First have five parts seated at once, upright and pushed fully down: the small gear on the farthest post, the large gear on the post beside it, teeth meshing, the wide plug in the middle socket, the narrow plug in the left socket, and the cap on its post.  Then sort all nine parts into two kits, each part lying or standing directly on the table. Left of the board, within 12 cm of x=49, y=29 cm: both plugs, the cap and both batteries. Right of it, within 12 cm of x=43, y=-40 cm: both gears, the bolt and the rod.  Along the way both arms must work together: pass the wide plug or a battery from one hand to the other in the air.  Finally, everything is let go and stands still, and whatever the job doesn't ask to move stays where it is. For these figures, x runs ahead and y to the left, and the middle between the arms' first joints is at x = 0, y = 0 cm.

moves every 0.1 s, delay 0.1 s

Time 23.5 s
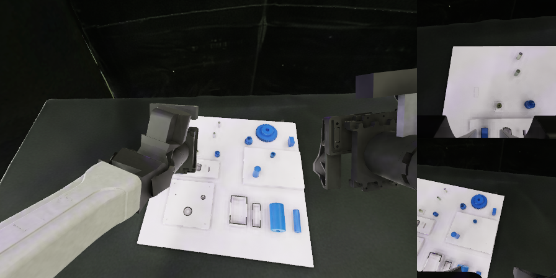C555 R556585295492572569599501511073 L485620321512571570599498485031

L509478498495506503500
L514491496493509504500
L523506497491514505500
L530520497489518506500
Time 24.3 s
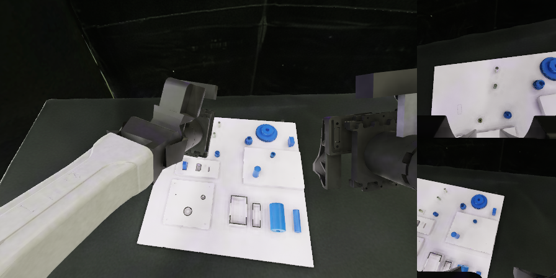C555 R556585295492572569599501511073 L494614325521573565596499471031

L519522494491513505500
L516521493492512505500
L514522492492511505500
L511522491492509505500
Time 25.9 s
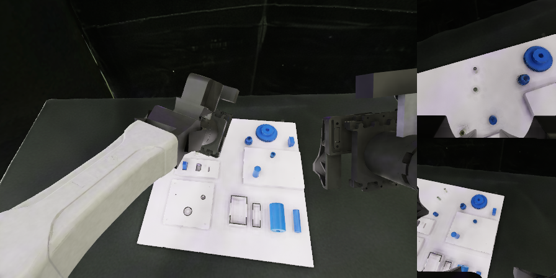C555 R556585295492572569599501511073 L503618326528578556590500456031

L503510493496503502500
L501503497
L499498501
L499497503
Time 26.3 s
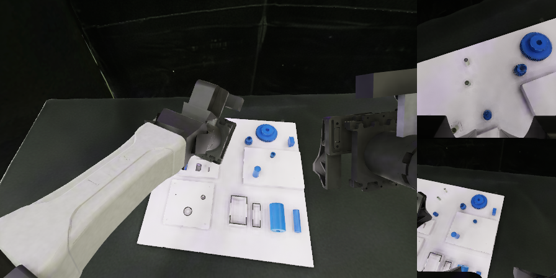C555 R556585295492572569599501511073 L504622323527581551588500453031

L499498503
L499499502
L499499502
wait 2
L502504506
L505508510
L505510511
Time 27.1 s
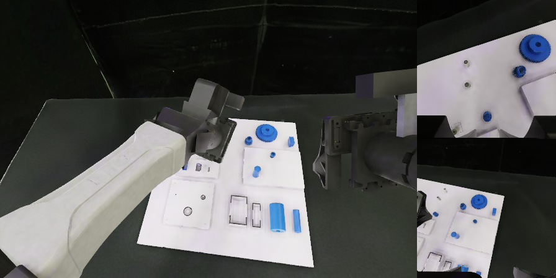C555 R556585295492572569599501511073 L504622325528581552588500453031

L504513509
L503511507
L503508507
L503506506
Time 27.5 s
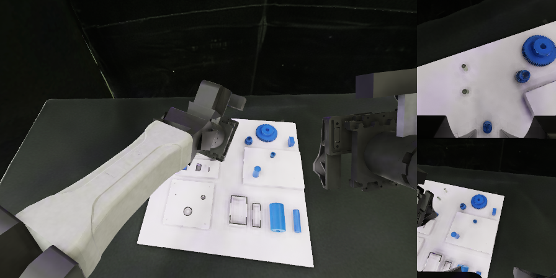C555 R556585295492572569599501511073 L505626327528581551588500453031

L502506506
L502507505
L502508505
L502505505
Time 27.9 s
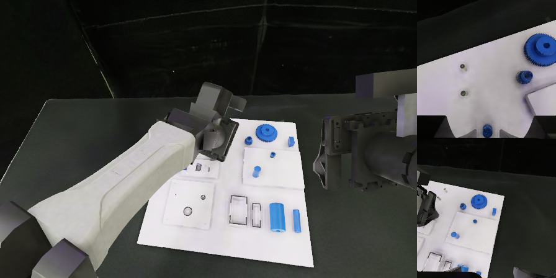C555 R556585295492572569599501511073 L506628327527582550588500453031

L502503505
L502501505
L503500505
L503500505
L502500506
L502500505
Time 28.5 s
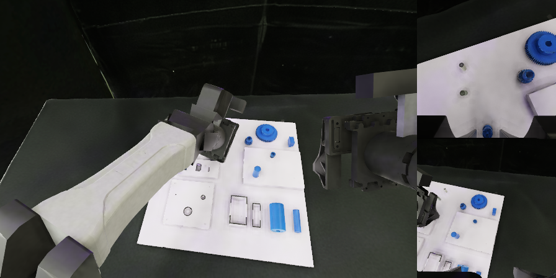C555 R556585295492572569599501511073 L506629328527582550588500453031

L502501504
L501502502
L500503500
L499502499
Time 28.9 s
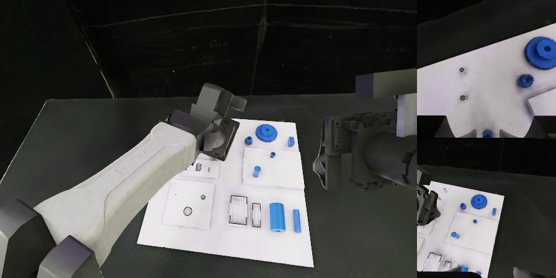C555 R556585295492572569599501511073 L507628329528581552588500453031

L499502499
L499502498
L499502498
L499502498
L499502498
L499502498
L499502498
L499501499
hold
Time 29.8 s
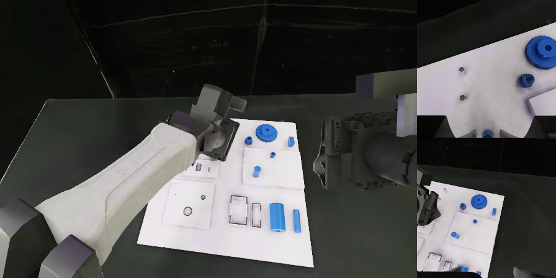C555 R556585295492572569599501511073 L506629329528581552588500453031

hold
hold
L500500500500500500469
L500500500500500500469
L500500500500500500482
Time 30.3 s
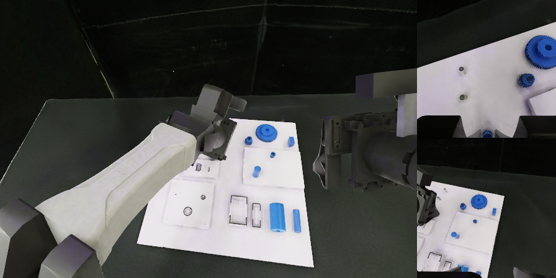C555 R556585295492572569599501511073 L506629329528581552588500453014

L500500500500500500491
L500500500500500500491
L500500500500500500491
R500510511499502500460 L500490499
R501521522499504500460 L500481499
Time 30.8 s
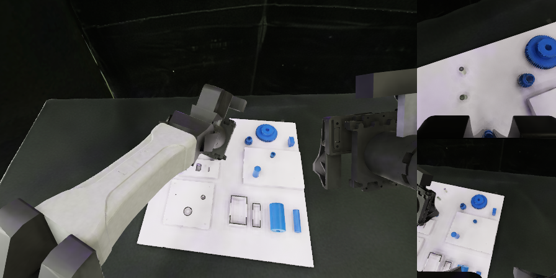C555 R556585295492572569599501511066 L506629329528581552588500453010

R501520521499504500469 L499481499
R502526526498505500490 L498473500
R503529529499506500508 L497467499
R503534534499507500500 L496463499500499500491
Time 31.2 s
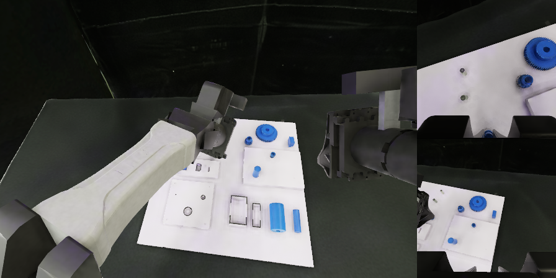C555 R555590300492573568600502510030 L507627329528581552588500453010

R503538536498508500500 L490465499500498500491
R504537537499509500500 L484468498500497500491
R504535537499509500500 L478472498499496501491
R504532538500509499500 L472472499500495500491
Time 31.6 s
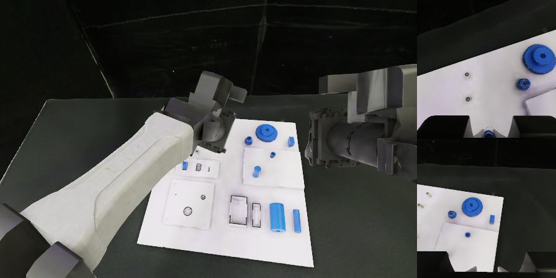C555 R556601310496576565600502504029 L505623330527581551589500454010

R504526539502509499500 L471470501501495500491
R504516536504507500500 L475468501503495499491
R504511534504507500500 L478473498503496499491
R503509530504506500500 L482478496502497499491
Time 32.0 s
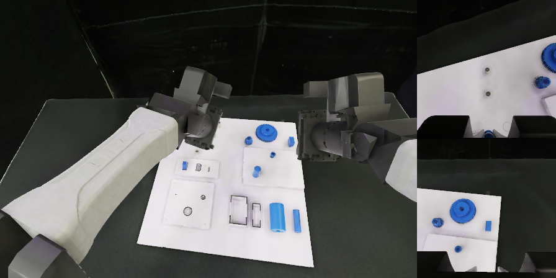C555 R556612318500578562600501498029 L497622331524582551591500459010

R503508527504506500500 L487481498503498499491
R503510521502505500500 L490482502504498499491
R503509519502505500500 L493481503505499498491
R503507518502504499500 L495478505506499498491
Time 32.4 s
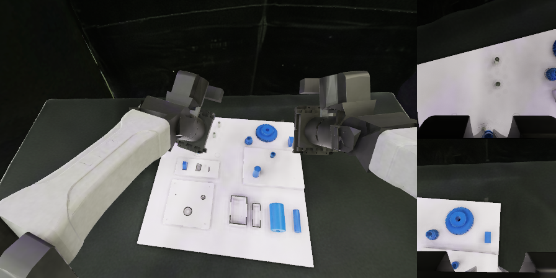C555 R557615323502578563600502495029 L493624330522584549592500460010

R503505515502504499500 L496479505506499498491
R503505514502503499500 L496481505505499498491
R503505514502503500500 L496483504505499498491
R502506513501503500500 L496484504505499498491
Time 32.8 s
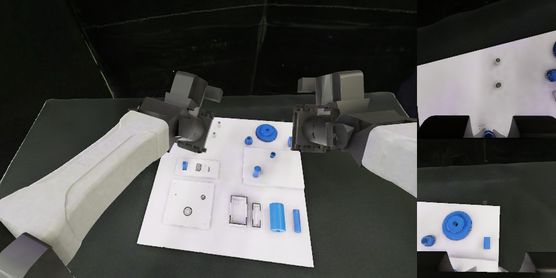C555 R557617326503577563600501493029 L493624330522584550592499461010

R503506513501503500500 L496486503505499499491
R503506512501503500500 L496488503504499499491
R503505511501503499500 L496488503504499499491
R503504509501503499500 L496488503503499499491
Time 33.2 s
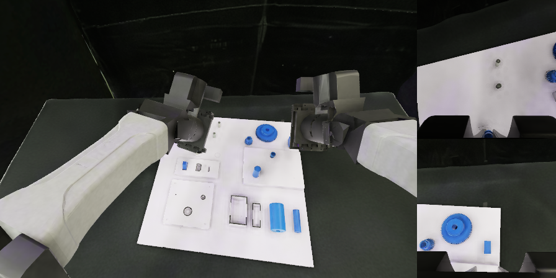C555 R557618327503578563600502493029 L493624330523583552592499461010

R504503508501503499500 L496488502503499499491
R503502508 L496487502
R502502508 L496488502
R502502508 L496488502
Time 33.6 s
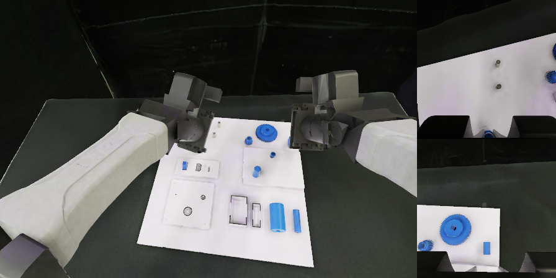C555 R557618328504578563600501492029 L493624330523582552592499461010

R502503505 L496488502
R502502503 L496488502
R501500502 L498488502
L501489501
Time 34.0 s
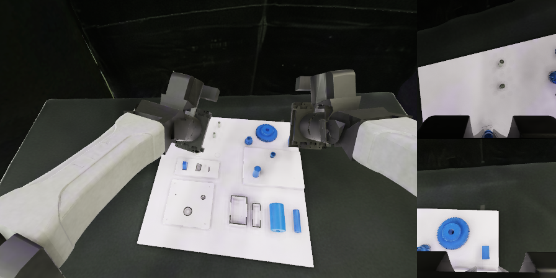C555 R558619329506577563600501490029 L492624331522582553592499462010

L503491500
L503495499
L503499499
L502501499
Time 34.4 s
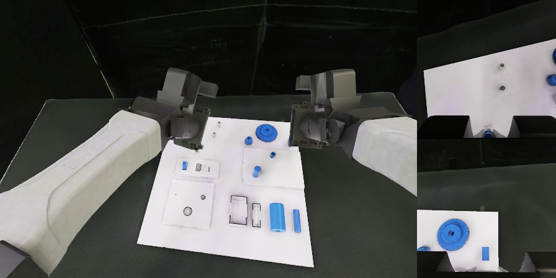C555 R558619330506577564599501490029 L492621331523581554592499462010

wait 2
L501503499499498499491
L501504499498496498491
L501506498498497499491
L501508498497497499491
L500510498497498500491
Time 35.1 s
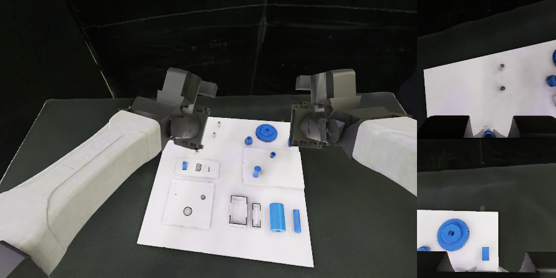C555 R558619330506577564599501490029 L492621331523581554593499463010

L500512498497498500491
L500514498497498500491
L500516497496498501491
L500518497496499501491
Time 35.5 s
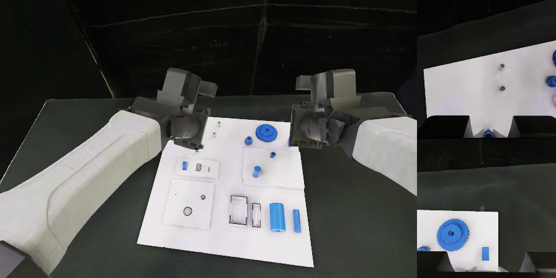C555 R558619330506577564599501490029 L492621331523581554593498464010

L500520497495499501491
L500520497495499501491
L500520497496499501491
L500520497496499501491
L500520497495499501491
L500520497495499501491
L500519497496499501491
L500519497496499501491
L500516497496499501491
L500512498
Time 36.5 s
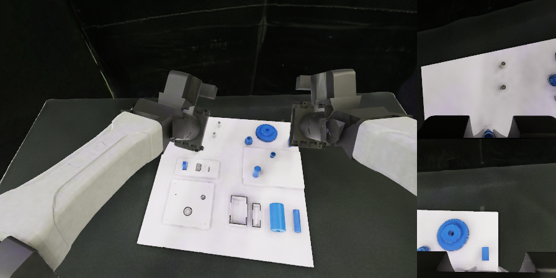C555 R558619330506577564599501490029 L492624331522582553593498464010

L500505499
hold
hold
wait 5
L500499499500500500526
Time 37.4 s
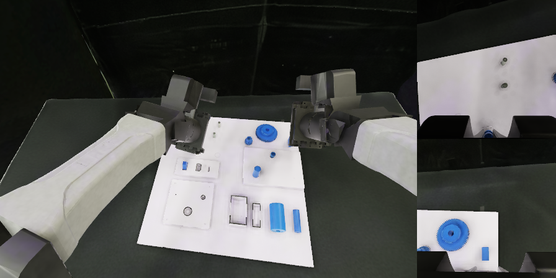C555 R558619330506577564599501490029 L492626331522583551594497465010

L500499499500500500526
L500499499500500500524
hold
hold
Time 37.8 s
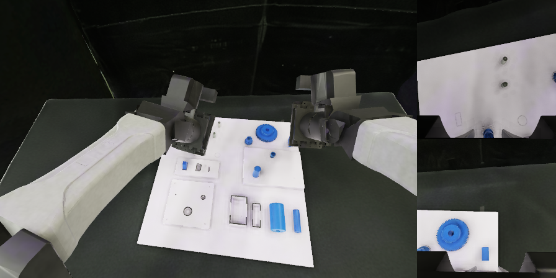C555 R558619330506577564599501490029 L492626330522583551594497465037

hold
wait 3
R500504505 L500490501
R500508511500498499500 L500481501
R499511514 L500472501
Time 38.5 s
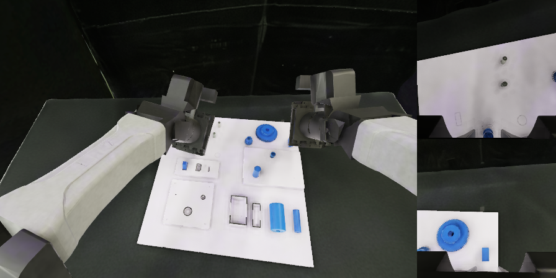C555 R558619330506577563599501490029 L492626330521584551594497465035

R499511514501497498500 L500466501
R500507511502497498500 L495465497500499500500
R500503510503498498500 L489466492498498501500
R499501509503498499500 L475474484495496502500
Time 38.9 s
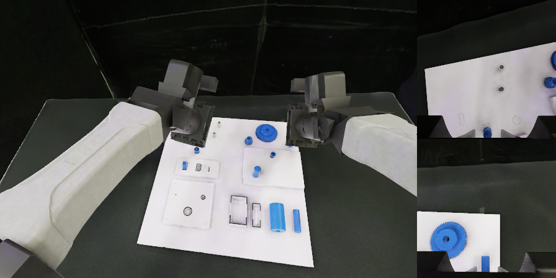C555 R558624333506578562600499491029 L492618331522583551594497465035

R499501509503498499500 L463479480494494502500
R499501507 L464482481495494501500
R499501506 L457485480495493501500
R499501505 L456488479495492501500
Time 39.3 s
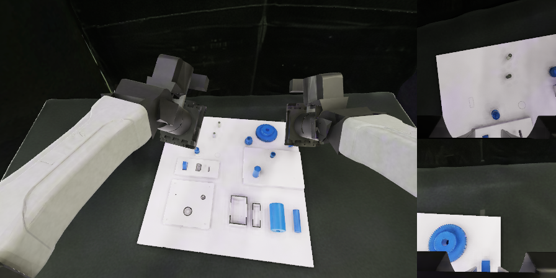C555 R558625334506578563600499492029 L485616327518587547595497468035

R499502505 L453491475493492502500
R499502504 L463490480495494502500
R499502503 L463490481495494502500
R499501503 L461490479495494502500
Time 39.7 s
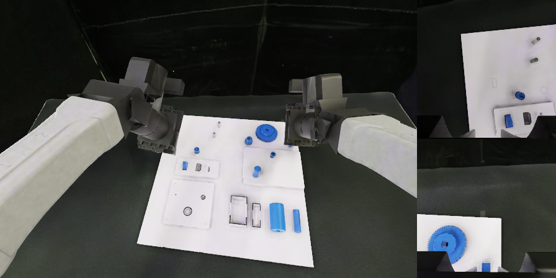C555 R558625335506577563600499492029 L473616322512590541597498476035

R499501502 L458491476494493502500
R499501502 L457491477495493502500
L461490480496494502500
L469490482497496502500
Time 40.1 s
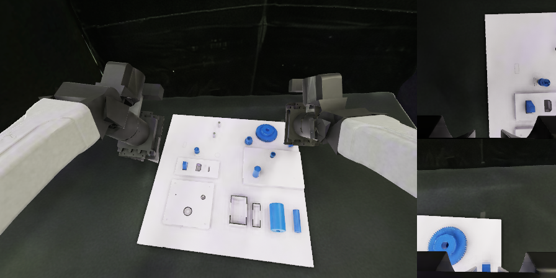C555 R558625336506577564600499492029 L462617316508593536599498484035

L475490484498498502500
R500502499 L479490486498499501500
R500502498 L481490487499499501500
R500502498 L484489490
